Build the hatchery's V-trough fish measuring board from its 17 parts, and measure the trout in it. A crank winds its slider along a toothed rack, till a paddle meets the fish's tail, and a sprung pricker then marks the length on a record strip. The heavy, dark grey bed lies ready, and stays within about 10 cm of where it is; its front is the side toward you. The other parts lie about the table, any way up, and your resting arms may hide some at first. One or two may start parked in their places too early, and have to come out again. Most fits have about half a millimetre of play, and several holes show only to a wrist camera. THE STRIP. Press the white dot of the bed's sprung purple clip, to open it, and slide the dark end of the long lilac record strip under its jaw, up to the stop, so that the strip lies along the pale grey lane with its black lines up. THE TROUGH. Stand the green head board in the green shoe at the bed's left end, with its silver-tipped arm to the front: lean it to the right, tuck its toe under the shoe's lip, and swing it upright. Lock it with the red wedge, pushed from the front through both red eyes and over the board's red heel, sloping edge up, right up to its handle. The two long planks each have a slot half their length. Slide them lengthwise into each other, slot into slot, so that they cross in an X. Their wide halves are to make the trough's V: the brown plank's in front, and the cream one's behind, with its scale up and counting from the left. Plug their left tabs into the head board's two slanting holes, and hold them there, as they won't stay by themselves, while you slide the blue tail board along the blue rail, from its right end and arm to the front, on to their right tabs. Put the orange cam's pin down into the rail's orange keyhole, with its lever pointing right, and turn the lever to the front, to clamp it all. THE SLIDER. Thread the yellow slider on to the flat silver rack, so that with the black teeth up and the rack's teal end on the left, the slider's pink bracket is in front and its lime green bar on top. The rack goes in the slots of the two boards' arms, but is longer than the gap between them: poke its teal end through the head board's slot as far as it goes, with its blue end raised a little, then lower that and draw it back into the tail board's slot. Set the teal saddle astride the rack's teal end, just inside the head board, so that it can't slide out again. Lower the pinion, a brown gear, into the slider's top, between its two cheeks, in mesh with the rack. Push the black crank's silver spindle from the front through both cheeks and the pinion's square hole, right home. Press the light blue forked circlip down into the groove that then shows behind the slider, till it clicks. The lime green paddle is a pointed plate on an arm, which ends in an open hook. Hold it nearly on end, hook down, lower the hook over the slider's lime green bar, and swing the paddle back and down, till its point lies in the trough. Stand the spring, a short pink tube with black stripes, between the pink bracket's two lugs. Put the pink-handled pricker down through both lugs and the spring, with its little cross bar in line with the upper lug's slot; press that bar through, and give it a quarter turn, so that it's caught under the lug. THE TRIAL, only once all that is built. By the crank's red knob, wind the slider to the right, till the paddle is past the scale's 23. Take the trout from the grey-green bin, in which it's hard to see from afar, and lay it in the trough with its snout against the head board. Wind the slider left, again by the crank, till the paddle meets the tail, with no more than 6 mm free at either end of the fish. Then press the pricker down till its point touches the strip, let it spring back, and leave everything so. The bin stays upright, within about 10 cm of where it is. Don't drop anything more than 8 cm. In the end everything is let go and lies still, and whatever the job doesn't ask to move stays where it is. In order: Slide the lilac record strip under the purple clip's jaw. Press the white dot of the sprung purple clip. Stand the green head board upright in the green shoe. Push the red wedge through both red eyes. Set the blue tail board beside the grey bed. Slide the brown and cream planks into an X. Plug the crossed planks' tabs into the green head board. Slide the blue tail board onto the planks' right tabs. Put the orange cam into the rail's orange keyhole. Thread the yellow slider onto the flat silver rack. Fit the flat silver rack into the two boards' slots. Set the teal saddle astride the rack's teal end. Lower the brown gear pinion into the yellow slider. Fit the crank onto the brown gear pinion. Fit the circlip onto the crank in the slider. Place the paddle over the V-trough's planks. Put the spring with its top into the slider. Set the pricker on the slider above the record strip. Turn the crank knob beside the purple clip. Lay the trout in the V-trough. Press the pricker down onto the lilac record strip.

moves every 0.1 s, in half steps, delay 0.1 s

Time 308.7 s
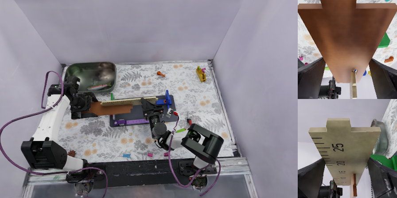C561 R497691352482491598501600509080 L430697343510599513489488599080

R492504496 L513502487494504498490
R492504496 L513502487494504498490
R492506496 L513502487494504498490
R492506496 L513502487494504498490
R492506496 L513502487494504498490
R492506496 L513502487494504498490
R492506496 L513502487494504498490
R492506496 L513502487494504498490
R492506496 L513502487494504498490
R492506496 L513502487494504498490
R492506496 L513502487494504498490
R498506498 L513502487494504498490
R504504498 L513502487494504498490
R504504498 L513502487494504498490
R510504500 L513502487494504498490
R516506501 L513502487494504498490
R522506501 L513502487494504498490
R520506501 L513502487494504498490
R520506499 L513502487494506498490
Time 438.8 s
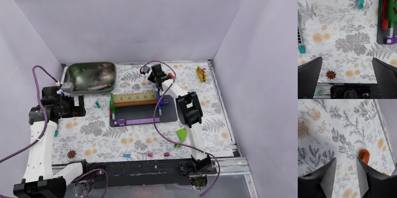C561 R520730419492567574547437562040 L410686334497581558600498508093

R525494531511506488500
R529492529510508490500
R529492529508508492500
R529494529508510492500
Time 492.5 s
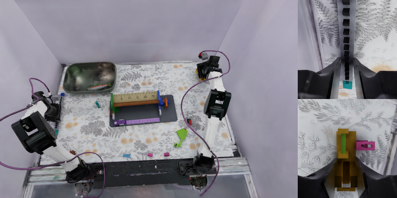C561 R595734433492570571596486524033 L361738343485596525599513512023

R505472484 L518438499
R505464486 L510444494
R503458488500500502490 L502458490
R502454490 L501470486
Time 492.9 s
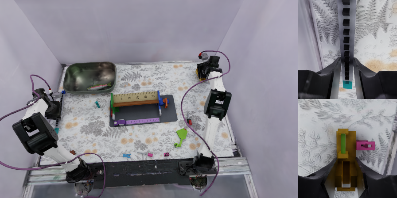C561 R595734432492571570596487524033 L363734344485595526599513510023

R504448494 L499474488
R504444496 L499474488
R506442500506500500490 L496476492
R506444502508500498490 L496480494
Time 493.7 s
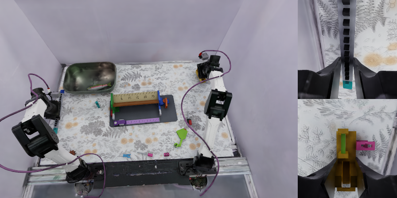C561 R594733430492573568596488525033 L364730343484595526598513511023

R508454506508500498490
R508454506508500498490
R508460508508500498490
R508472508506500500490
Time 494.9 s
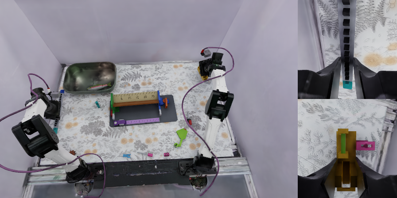C561 R596726431492570571596487524033 L364730343484595526598513511023

R498508500
R498508500
R498508500
R493510482496484496490 L501492484498500498490
R488512461492470492490 L501478468496500496490
R483512431488456489490 L508454452494502496490
R482506407486450489490 L515430443494504498490
R484488403492450490490 L526402459500512504490
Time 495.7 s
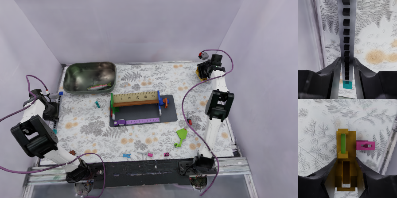C561 R593730426485574566592487536033 L363729339485596523598512513023

R484476411498450492490 L533384479503518512490
R483480425500456494490 L534392492505520514490
R476492421498454496490 L546410510505526516490
R470504409496454498490 L557426527505534518490
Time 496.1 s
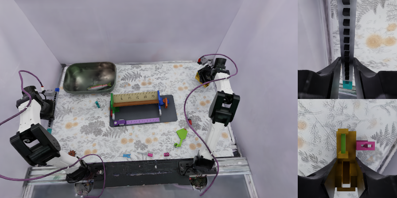C561 R592726414474575561582484554033 L364714337481594528598517510023

R472510413494458500490 L553442528503532518490
R470504407498458502490 L550448536507534520490
R468498408502456504490 L544450538509534522490
R466502408500460504490 L538456536509530522490
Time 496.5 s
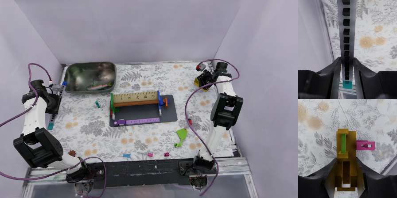C561 R589727402464576554571485569033 L372708343479592533597524496023

R462502408502458506490 L540456542513532525490
R458504406504458508490 L540458548515532525490
R456510404504460510490 L538460546517530525490
R457514398503462512490 L546462548519534525490
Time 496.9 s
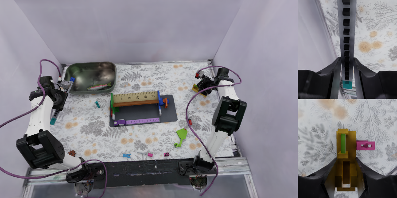C561 R585727391455575548558484580033 L378704349476589539593532484023

R455514398505464512490 L552466550519536527490
R460514414503472512490 L544474538515530523490
R467522434500480510490 L552478540515532525490
R476530455500486510490 L556478543519534527490
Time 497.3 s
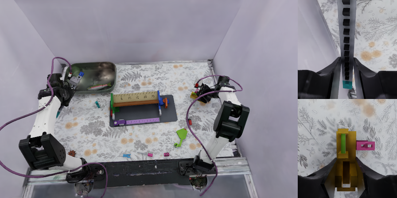C561 R581728379446572544547482587033 L386701356475583549586542472023

R480542461496492510490 L568476545521538531490
R484548465494494510490 L580472550525542531490
R487534477496496508490 L580466548529542533490
R489524483498496508490 L578466546531540533490
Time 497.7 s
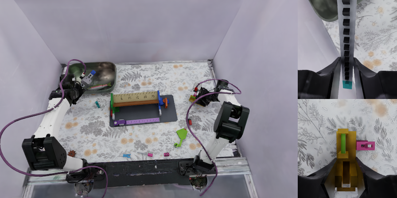C561 R579731375444572541544484588033 L397700363476577559575554460023

R489522481496496508490 L580466538533538534490
R487524479494496508490 L582462536535538532490
R487524477494496508490 L587460530537538532490
R487524477494498508490 L587458526537538530490
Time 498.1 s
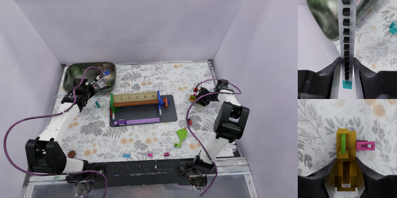C561 R579731375444571542544482588033 L410699367479568571558567453023

R489522479494498508490 L589456518539536530490
R493516486496498506490 L590454512541534528490
R496508496 L590454502543534528490
R498508496 L590452494545532526490
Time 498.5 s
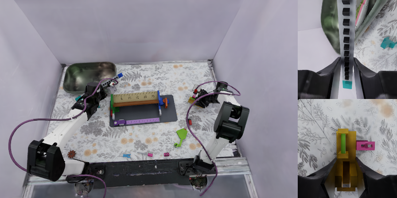C561 R578733373442570540543485589033 L424698369487556582539579452023

R498508496 L589448484547532524490
R500504498 L589446478547530522490
L561448483539520516490
L553448476539518514490
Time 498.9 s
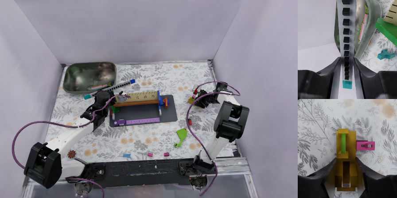C561 R578734373441570540543485589033 L438697366497543590521589459023

L545452472538516512490
L544460466536516512490
L544466464532516509490
L534470467528512505490
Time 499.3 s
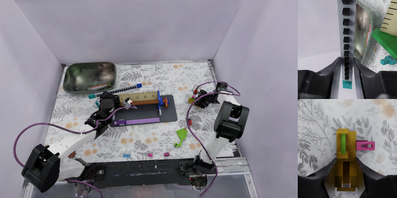C561 R578734373441570540543485589033 L446695363504532595511594468023

L521476469522510503490
L517478471520508503490
L515478475518506501490
L515482475516506501490
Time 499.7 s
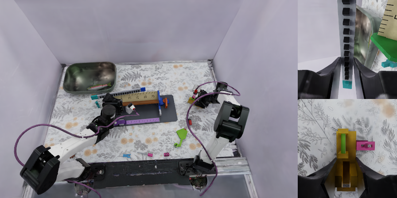C561 R578734373441570540543486589033 L449694360508526596506596473023

L513486475514506501490
L513488475512506501490
L511486476512506501490
L509486480512504501490
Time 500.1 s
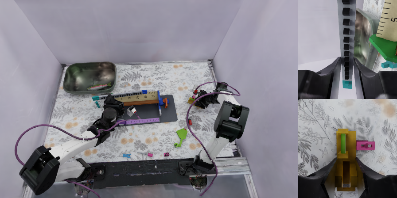C561 R578734373441570539543486589033 L452694358510524597504597475023

L503486484510504498490
L501486486510502498490
L501486488508502498490
L501486488508502498490
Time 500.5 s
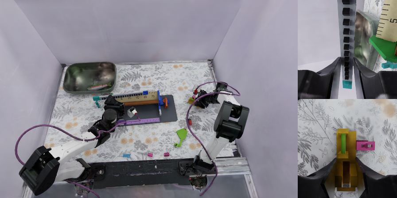C561 R578734373441570539543486589033 L452694357511523597503597477023

L501488488508502498490
L501488488508502496490
L502492494506500498490
L502494498
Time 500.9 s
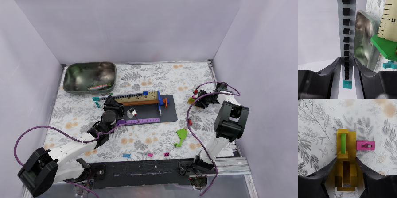C561 R578734373441570539543486589033 L452693355512520597503598479023

hold
hold
L500504500
L500506500
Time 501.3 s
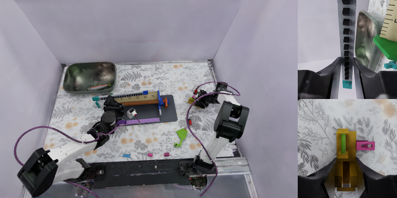C561 R578734373441570539543486589033 L452692355512518598504598481023

L500506500
L500504500
L500506500
L500506500
L500504500
R500500500500502500530 L500504500
R500502500500500500530 L500504500
R500500500500500500529 L500504500
L500504500
L500504500
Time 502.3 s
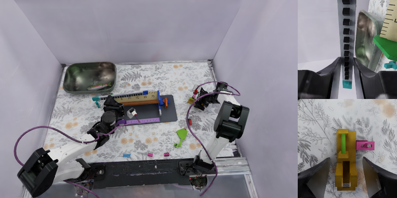C561 R578734373441570540543486589062 L452692355512518598504598481023

L500504500
L500504500
R500488492490502496500 L500504500
R503476484482502491500
R503472486479504485500
R499476484473504479500
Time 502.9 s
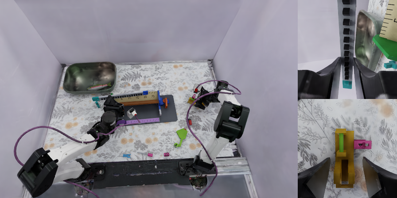C561 R579732373442572539543487589062 L452692355511519598504598481023

R491488482469504475500
R487492483469504473500
R489500483469504471500
R493508482469506471500
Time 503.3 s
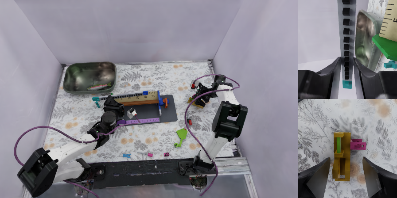C561 R578727375450580533542489590062 L452692355511519598504598480023

R495512482469508471500
R495514482469508471500
R497510482471508469500
R499508484475508469500
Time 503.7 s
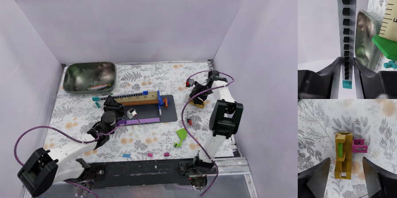C561 R576727375460588524542494591062 L452692355511519598503598480023

R499508484475508469500
R499508484477508467500
R499506488479508467500
R497506486480508465500
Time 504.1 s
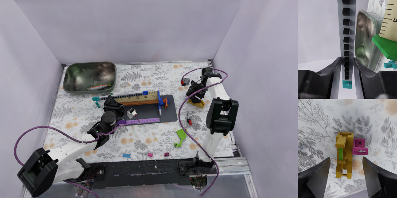C561 R574727376472594518543496590062 L452692355511519598503598480023

R499504488482508465500
R501502488482508465500
R501504488484508463500
R501502488484508463500
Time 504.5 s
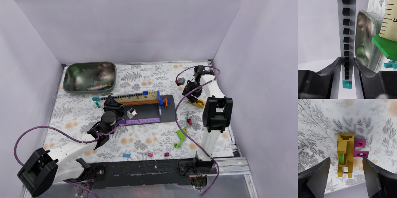C561 R571728376485598512543496590062 L452692355511519598503598480023

R499502488484506461500
R498500490486506461500
R501500488486506459500
R503500488488508459500
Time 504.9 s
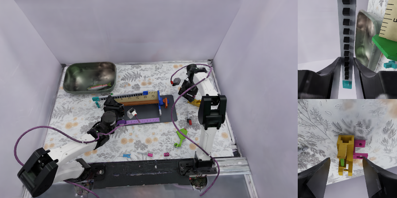C561 R569728377498600507543494590062 L452692355511519598503598480023

R501500488488508457500
R500500490488506455500
R500500490490504461500
R502502490491504468500
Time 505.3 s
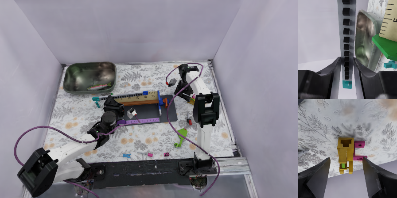C561 R566729379513599504543491590062 L452692355511519598503598480023

R504500490491504472500
R504500494493502474500
R502500496495500476500
R502500490495500480500
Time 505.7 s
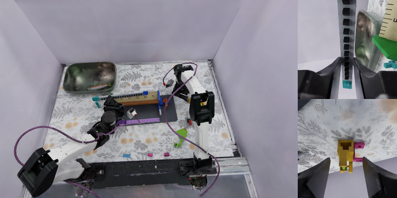C561 R565730379521598502543489589062 L452692355511519598503598480023

R507496488495500484500
R510492490497500486500
R512492491497500486500
R512494491497500486500
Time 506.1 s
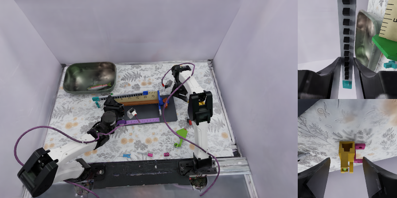C561 R564731379523597501543489590062 L452692355511519598503598480023

R510496490497500488500
R508496492498500490500
R504498494498500492500
hold
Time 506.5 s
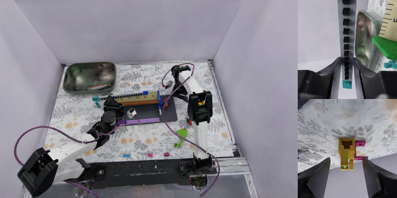C561 R565730379527596500542488590062 L452692355511519598503598480023

hold
hold
hold
hold
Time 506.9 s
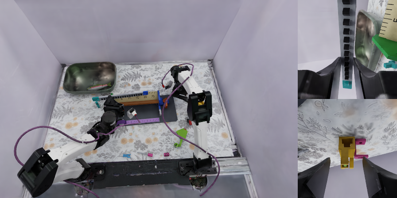C561 R565730378530596500542487590062 L452692355511519598503598480023

R504512506502500502500
R510524510504500502500
R512532511
R512540507
R514538507
R514530509
R514526509
